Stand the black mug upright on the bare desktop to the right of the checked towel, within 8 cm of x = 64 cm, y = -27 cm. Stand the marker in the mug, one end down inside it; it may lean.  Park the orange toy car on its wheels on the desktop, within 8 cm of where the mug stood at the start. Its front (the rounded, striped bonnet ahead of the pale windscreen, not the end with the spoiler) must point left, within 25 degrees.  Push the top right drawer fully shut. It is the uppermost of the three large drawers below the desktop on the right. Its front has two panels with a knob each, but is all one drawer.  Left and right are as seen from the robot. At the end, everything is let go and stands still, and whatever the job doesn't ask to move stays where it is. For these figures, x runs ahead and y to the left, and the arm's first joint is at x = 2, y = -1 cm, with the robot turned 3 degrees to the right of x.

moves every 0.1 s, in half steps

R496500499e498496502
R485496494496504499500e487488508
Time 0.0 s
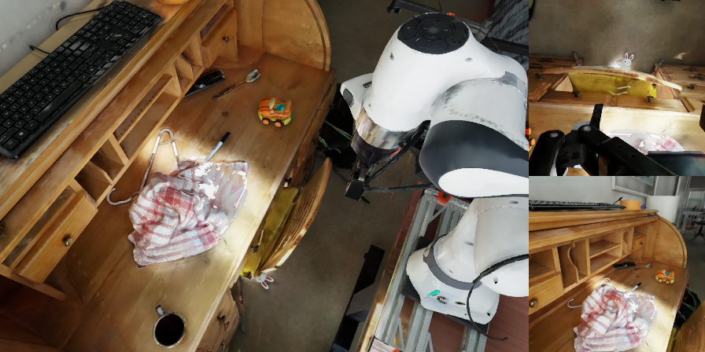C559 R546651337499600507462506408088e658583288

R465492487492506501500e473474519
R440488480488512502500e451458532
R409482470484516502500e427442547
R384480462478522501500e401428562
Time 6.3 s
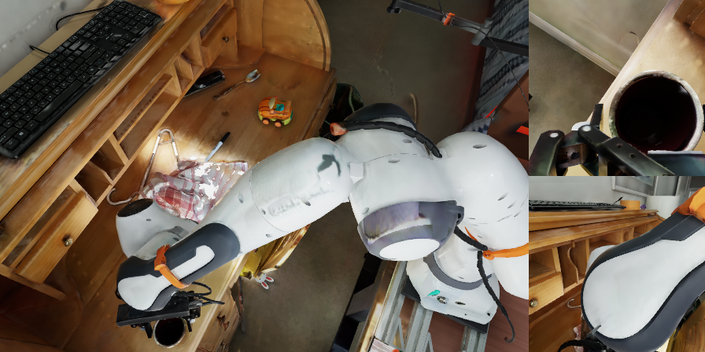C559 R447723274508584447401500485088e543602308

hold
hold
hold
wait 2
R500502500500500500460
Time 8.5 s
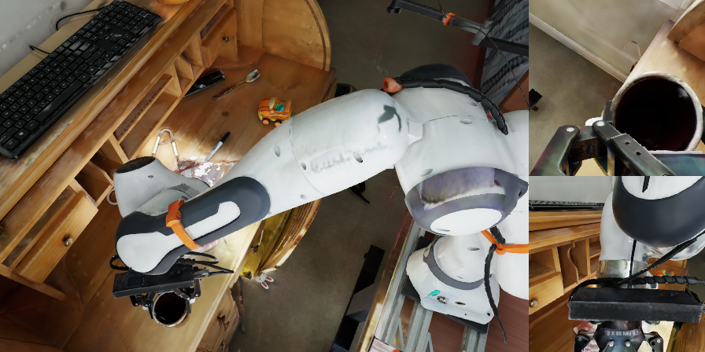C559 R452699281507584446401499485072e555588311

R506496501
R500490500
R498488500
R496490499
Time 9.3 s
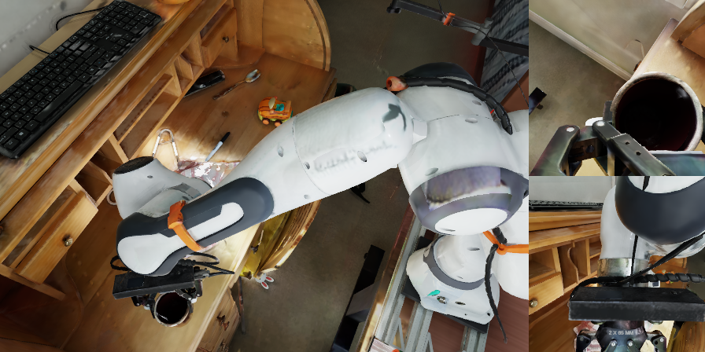C559 R453698281508585447401500485072e555587311

R496502501
R496502499
R496502499
R496502499
R496502499
R498504500
R498504500
R503504521
R510504544500502500490
R517504569500504500490
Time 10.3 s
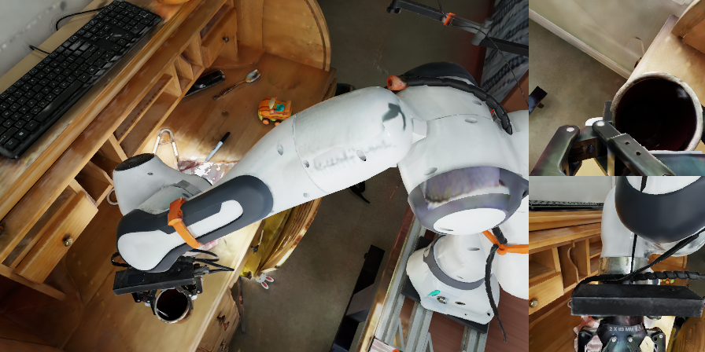C559 R453698284507585448401500487072e555587311

R525502586500506500490
R532500595498506502490
R540498596498506502490
R544494593498504502490
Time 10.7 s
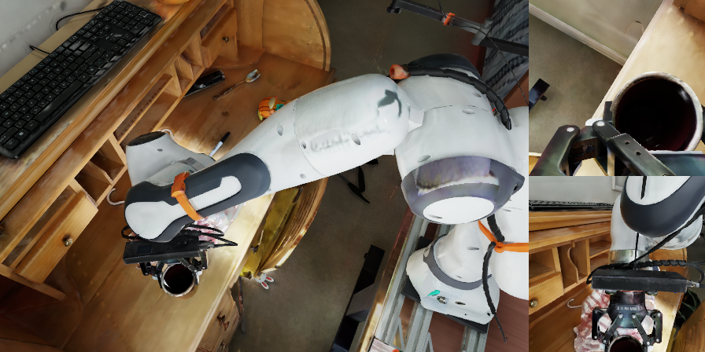C559 R455699298506585448400501491072e556587315

R547490589497504504490
R549488587497504504490
R551488587497504504490
R553488588496504503490
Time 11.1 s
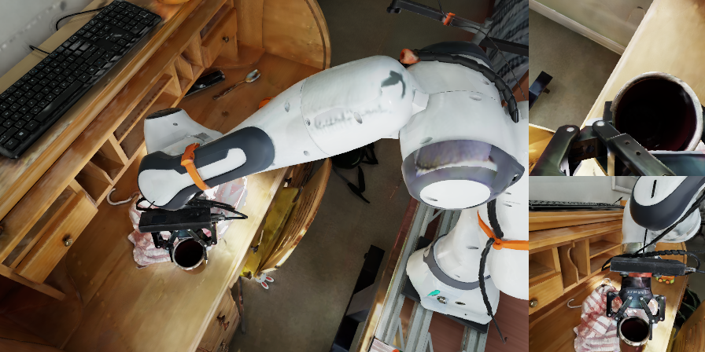C559 R459699312504585448400501494072e558585319

R553490586497504504490
R551490585497504504490
R551490583498504502490
R552490582498504502490
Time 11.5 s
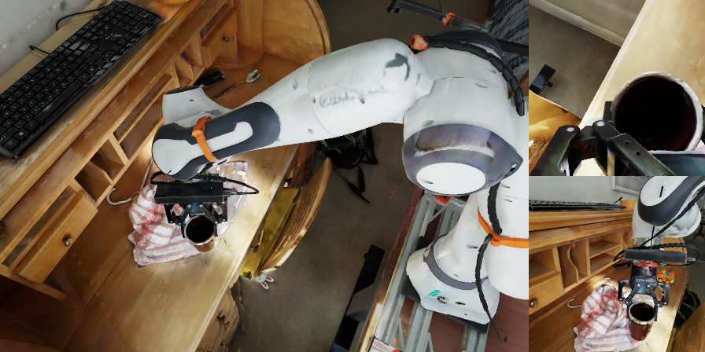C559 R464699326502585448400501498072e560584322

R552490582498504502490
R552492582497504504490
R552492582
R554492582497504504490
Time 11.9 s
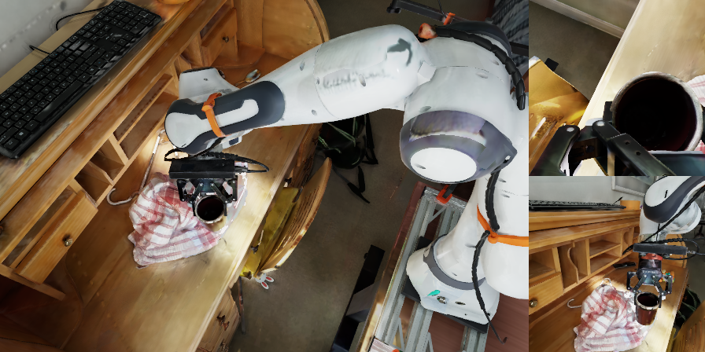C559 R469699340501585447400501501072e562584326

R553492584
R552492582497504504490
R550492581
R548492581499504504490
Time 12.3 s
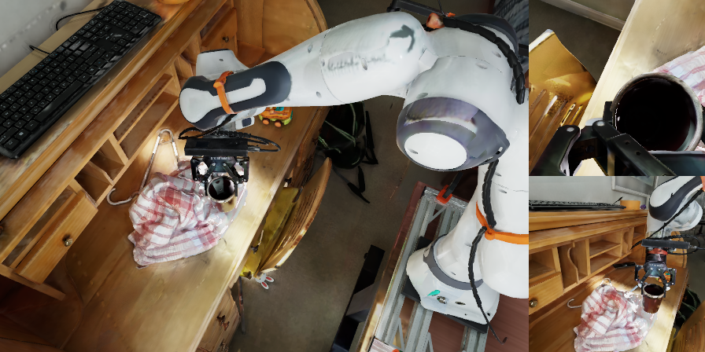C559 R475699353499585447400501504072e563584330

R546494581
R542496582497502504490
R537498584497502504490
R533504589497502504490
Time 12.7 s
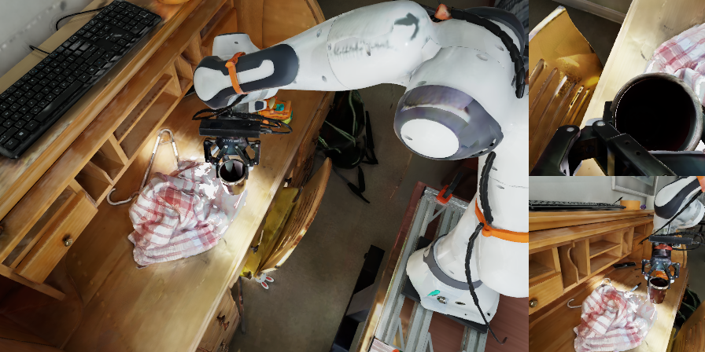C559 R480698364497585447400501507072e565583333

R528510592498502502490
R526518594498502502490
R522522594
R520526595500502502490
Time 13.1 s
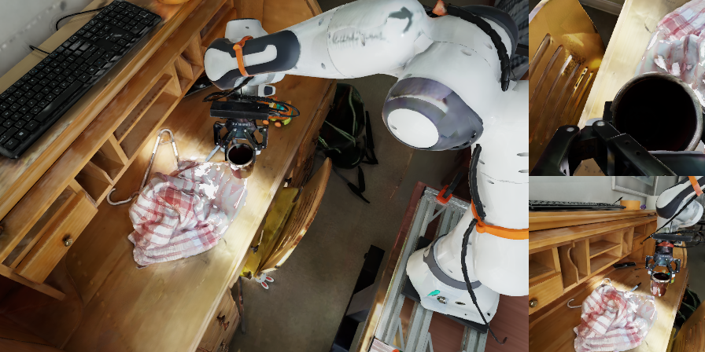C559 R485700379495585447401501511072e564587339

R518528595
R515530597498502502490
R513532597
R511534598497500504490
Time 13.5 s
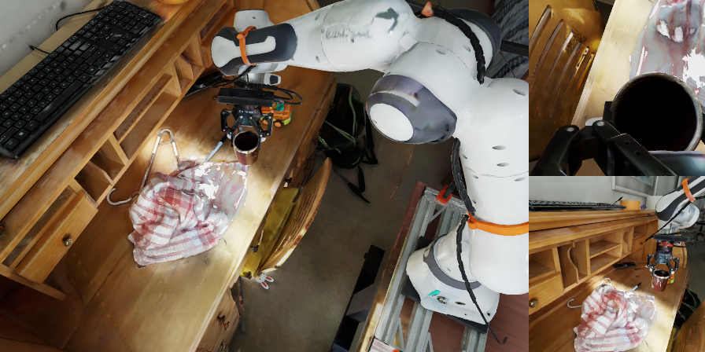C559 R488703393494585448401501513072e562592345

R509536598497500504490
R507538598497502504490
R505538596
R504536593497502504490
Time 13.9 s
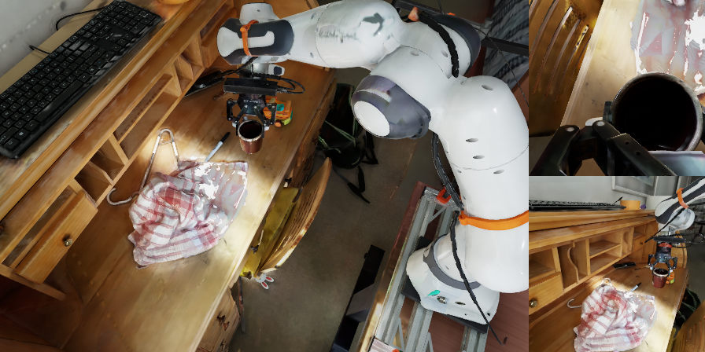C559 R491708406494585448401502515072e560600353

R502536589
R499540581497502506490
R499542570497500506490
R495536550497500506490
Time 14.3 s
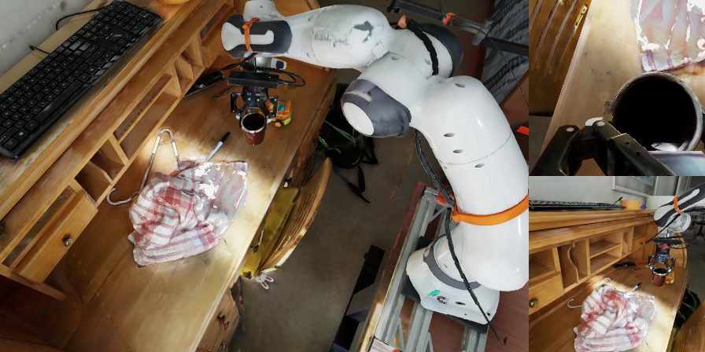C559 R493713417494586449401503517072e558608359

R492538533497500508490
R489536523497500508490
R490534517497500508490
R490530515497500510490
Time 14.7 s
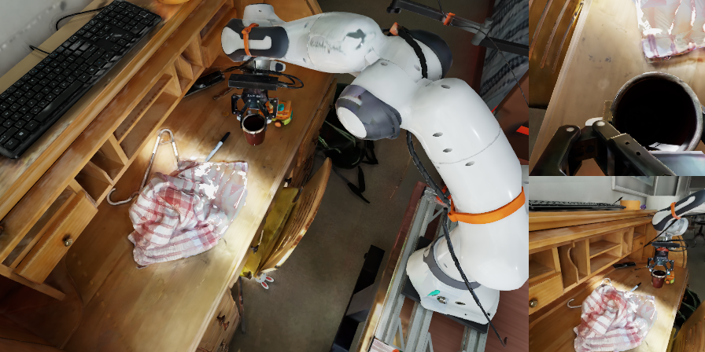C559 R493718419495586449401504516072e557613362

R490522513497500510490
R490520513497502510490
R490520511497502510490
R491522509497502510490
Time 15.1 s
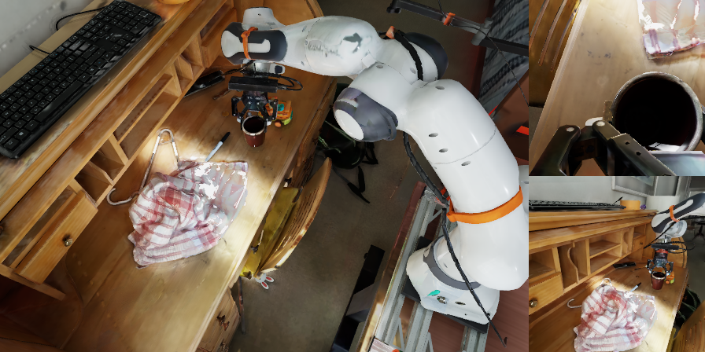C559 R493720420495586449401504516072e557615363

R491524509497502510490
R491522509497502510490
R490516511496502512490
R490510511498502512490
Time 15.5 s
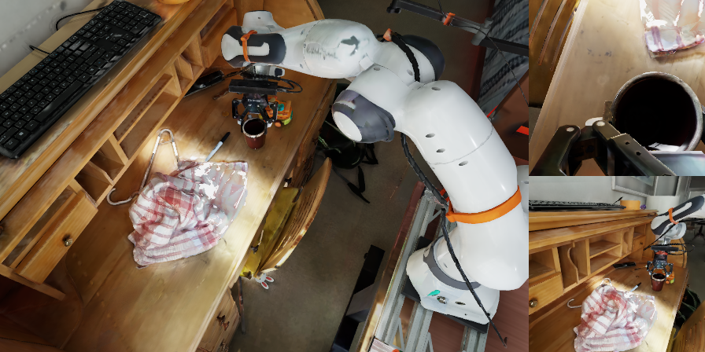C559 R493722420496585448401505516072e556617363

R489506511498502512490
R489504511498502512490
R489504509498502512490
R491506509499502510490
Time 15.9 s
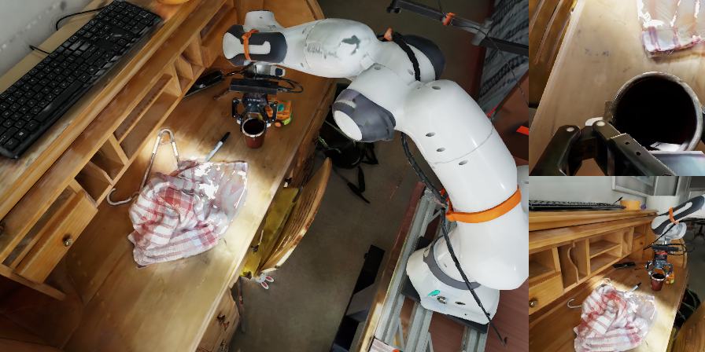C559 R492722420494585448401503516072e557617363

R495506507499502506490
R496506503
R496504501
R496502499
